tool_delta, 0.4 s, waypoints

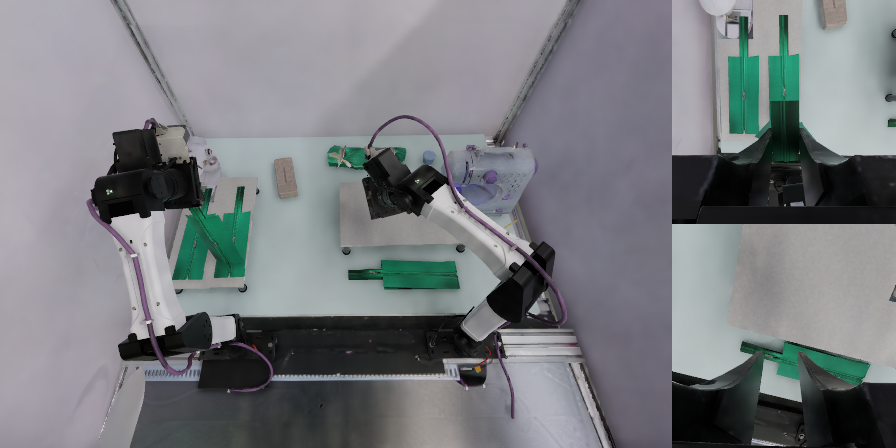R 99 726 477, -15 81 56, 96 -1 27, 35. L -327 599 434, -2 74 68, 100 -1 4, 25. Camera 958, -2 86 51, 100 2 0

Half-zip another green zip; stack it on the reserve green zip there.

R495498501505496493481 L496500509500500500488
